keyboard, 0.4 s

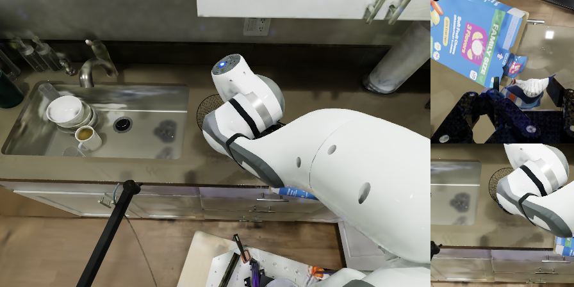R 158 664 349, 40 91 -9, -92 39 -7, 66. Camera 813, 0 88 47, 100 0 0

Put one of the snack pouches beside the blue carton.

> d12 r1 s14 i2 e3 l2 x11
